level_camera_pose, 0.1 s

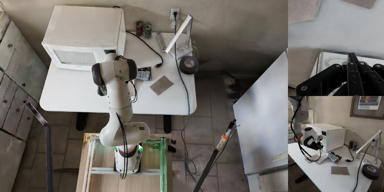R -232 1362 881, -14 83 55, -97 0 -25, 0. Camera 1428, 0 89 45, 100 0 0
R442841470486583555403500475000

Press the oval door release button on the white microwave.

R442841471486582555403500475000
